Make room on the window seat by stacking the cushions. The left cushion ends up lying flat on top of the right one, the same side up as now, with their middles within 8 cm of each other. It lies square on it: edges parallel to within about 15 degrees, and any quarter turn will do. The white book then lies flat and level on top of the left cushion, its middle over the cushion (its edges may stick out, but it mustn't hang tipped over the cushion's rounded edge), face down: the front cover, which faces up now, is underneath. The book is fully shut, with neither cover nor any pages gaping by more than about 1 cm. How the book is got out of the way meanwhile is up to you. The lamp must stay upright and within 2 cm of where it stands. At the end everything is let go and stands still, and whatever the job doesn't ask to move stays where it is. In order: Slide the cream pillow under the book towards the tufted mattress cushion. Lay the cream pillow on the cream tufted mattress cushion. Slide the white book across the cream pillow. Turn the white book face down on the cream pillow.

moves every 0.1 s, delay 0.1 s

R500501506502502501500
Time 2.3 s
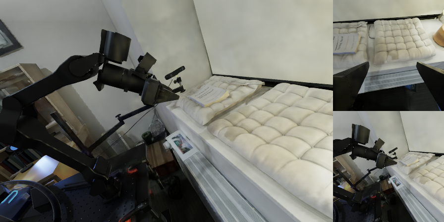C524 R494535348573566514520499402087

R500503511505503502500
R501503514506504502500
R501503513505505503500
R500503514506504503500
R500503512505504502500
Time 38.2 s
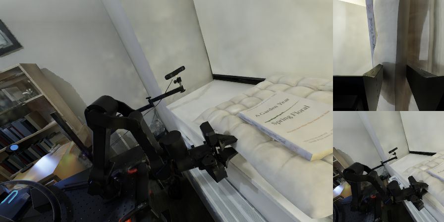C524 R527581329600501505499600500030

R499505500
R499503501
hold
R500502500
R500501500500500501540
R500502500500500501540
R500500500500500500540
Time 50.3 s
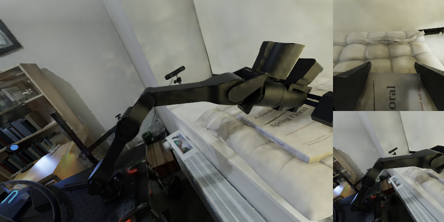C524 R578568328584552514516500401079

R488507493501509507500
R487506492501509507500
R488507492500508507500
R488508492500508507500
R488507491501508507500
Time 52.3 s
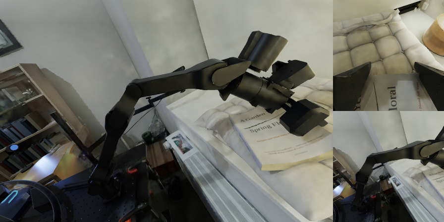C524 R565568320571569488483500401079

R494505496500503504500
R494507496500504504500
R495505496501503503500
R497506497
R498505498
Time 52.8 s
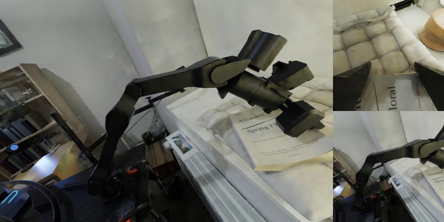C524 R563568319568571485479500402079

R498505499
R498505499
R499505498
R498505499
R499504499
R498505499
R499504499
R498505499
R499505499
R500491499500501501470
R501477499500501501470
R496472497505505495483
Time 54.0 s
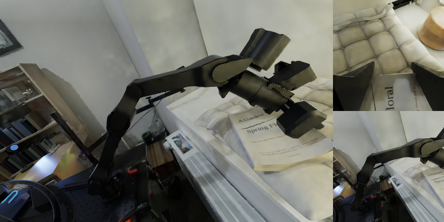C524 R563569318567573484478499403067

R493473499509509489505
R489485496510510490500
R488491496509508492500
R487493496508507493500
R489495497506505495500
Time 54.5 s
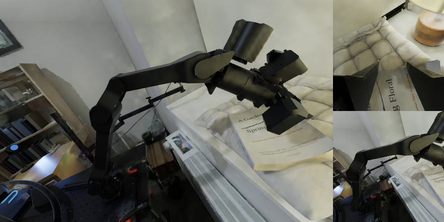C524 R559560317572567484467513407051

R489496497506504495500
R488497496507505495500
R487496495507506494500
R487496496507506494500
R487496495507506494500
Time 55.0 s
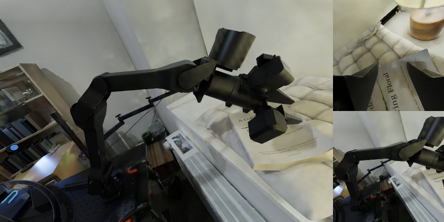C524 R552558315577562484459529414051

R486496495507506494500
R486495495508506494500
R487497496507505495500
R487496495507505494500
R487496494507505494500
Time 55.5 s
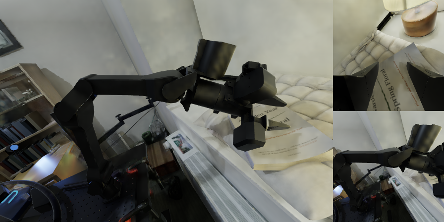C524 R546557312581557483453543423051

R487497495508506494500
R487496496508505494500
R487496496507506494500
R486496495507506494500
R486496495507506494500
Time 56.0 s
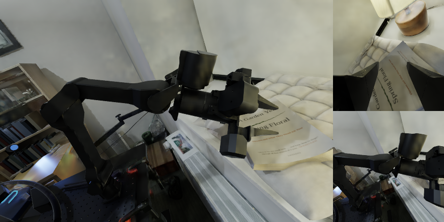C524 R539555310584551481451557434051

R487497495507506495500
R487497496508505495500
R487495495508505494500
R486497494508506494500
R487497496507506494500
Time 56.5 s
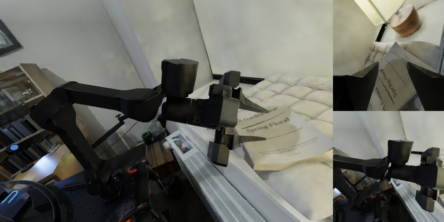C524 R533554307586546479450569447051

R487497496507505494500
R486498496508505494500
R485499496509506494500
R488498497507505495500
R489501498507505494500
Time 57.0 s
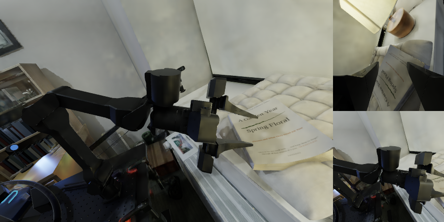C524 R526553306588541476453580462051

R488503501509504493500
R487505501510505492500
R492503502507503495500
R492503501506503495500
R490505503508503493500
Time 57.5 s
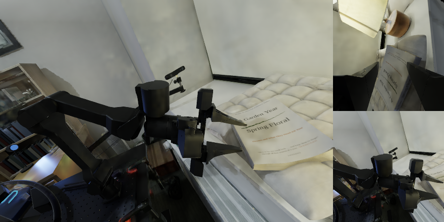C524 R521555306590536474458588476051

R489507503510503492500
R492506503508502494500
R495506502506502495500
R496508501506502496500
R497509501506502496500
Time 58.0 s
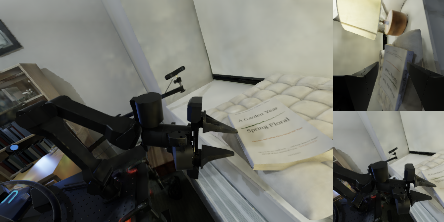C524 R517558307592530474467594490051

R497508501505502496500
R497507501505502496500
R498504501503501497500
R500504499502501499500
R501504499502501499500
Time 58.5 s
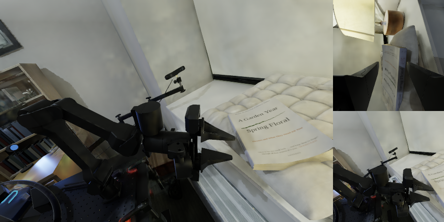C524 R515562307593527473472596499051

R502505500
R502504500502500498500
R501503500
R501504500502501498500
R501503499
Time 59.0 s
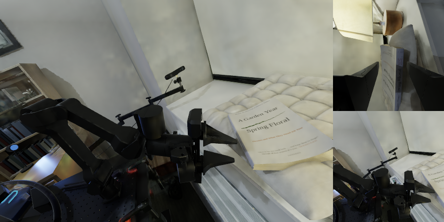C524 R516565307593526473473596501051

R501504499502501499500
R501503499
R501503499502500498500
R501503499
R501504500502501498500
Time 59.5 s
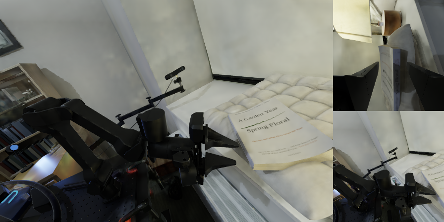C524 R516567307593525473475597504051

R501504500
R501503500
hold
hold
hold
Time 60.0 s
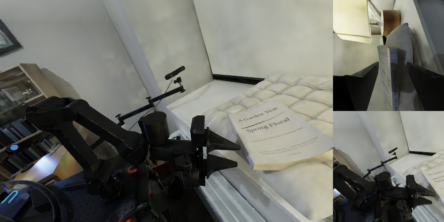C524 R517568307593524473477597506051

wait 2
R505502498
R509504496
R507503496
R507502497
R509502496
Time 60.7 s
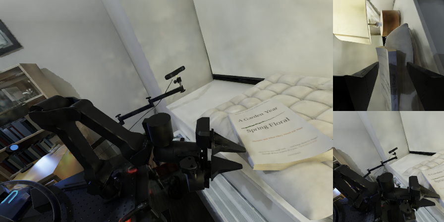C524 R519570306593524472477597506051

R509502497
R508500496
R507499497
R507500497
R506500497
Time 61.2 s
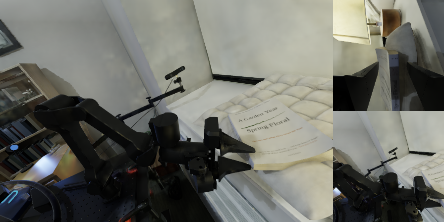C524 R523570304593524473477597506051

R506500497
R506499499
R505499498
R505499498
R505500498
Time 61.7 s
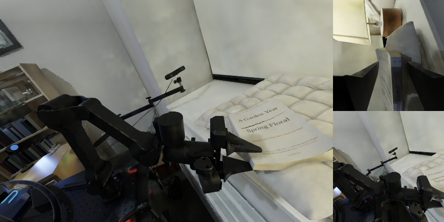C524 R526571304593524473477597506051

R505500498
R504500498
R504500498
R505499499
R504500498
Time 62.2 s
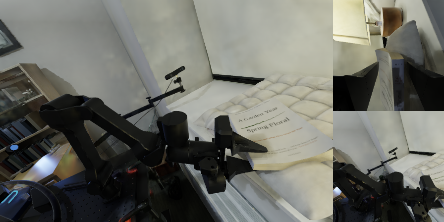C524 R528571303593524473477597506051

R504500498
R504500498
R504499499
R502500499
hold
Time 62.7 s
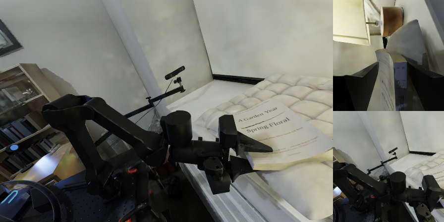C524 R530571302593524473477597506051

hold
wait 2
R500499499500500500460
R500499500500500500460
R500497500500500500465
R500496501500500499482
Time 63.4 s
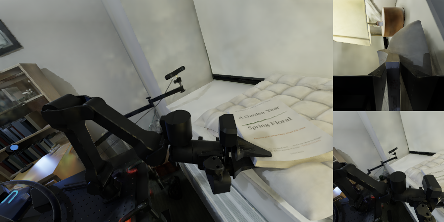C524 R530570302593523472478597506019

R500477503498498499483
R500457504495496497483
R503446512491493497483
R504447518489493497485
R505448527487492498485
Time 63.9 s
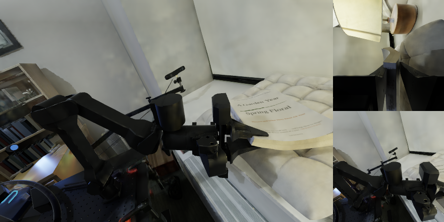C524 R531556305595520477479598497016

R505451532485491498485
R506452534484491498490
R505452534484491499490
R505451534485492499490
R505450534485492498490
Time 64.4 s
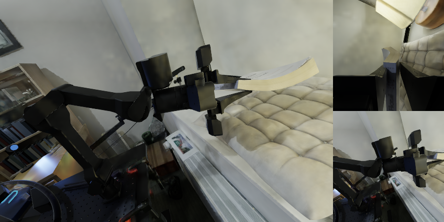C524 R535533321598514489483593468016

R506451533484491498490
R505451533484491499490
R502469520467494500490
R500489507451496501490
R500499499441497501490
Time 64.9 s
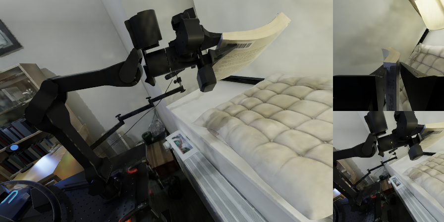C524 R537514336599512500492572431016

R500498498441497501490
R500497499442497500490
R499495500442496500490
R499497499442497501490
R499496500442497500490
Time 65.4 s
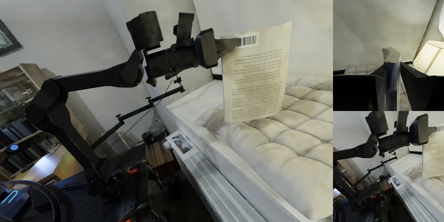C524 R538515335599512498501479402016

R499496501442497500490
R500498500442497501490
R501501503464496501490
R503506505485496501490
R504510508496496502490
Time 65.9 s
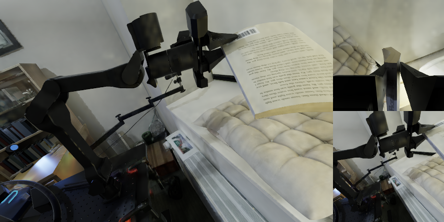C524 R538515335599511499509413451016

R504511509495496503490
R504509509494496502490
R503505506496497501490
R503506506496497501490
R503507508495497502490
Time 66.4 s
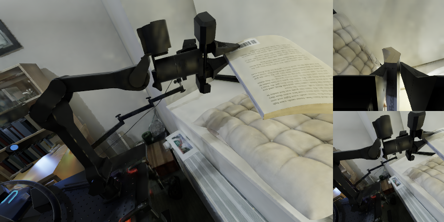C524 R540521339599516505517411458016

R504509508495497503490
R504509509495496502490
R503508508495496502490
R503506506496497501490
R503506506496497501490
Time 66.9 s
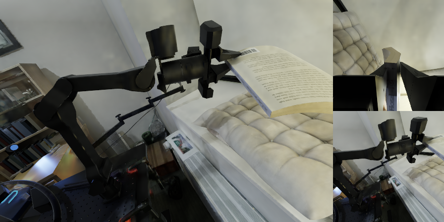C524 R541526343597521509523409466016

R503508507495496502490
R504508509494496502490
R504508509495496502490
R504507509495496502490
R503506505496497501490
